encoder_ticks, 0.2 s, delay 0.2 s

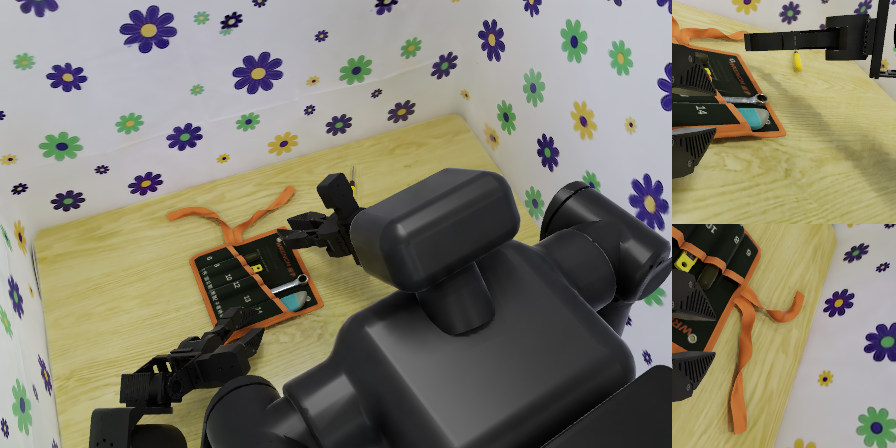R joints 5 -6 18 -129 -10 60 0, 479 -37 58, 74 38 -56, 40 -91 -9, 28. L joints 20 26 8 -117 -27 -30 -60, 335 119 60, 41 -75 -52, -70 11 -71, 28. Camera -203 281 1108, 50 -31 -81, -53 -85 0
2107,1982,2250,584,1932,2735,2044,28,2279,2345,2143,716,1738,1711,1362,28

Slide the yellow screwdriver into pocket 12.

2102,2002,2259,576,1883,2748,1928,29,2279,2345,2143,716,1738,1711,1362,30
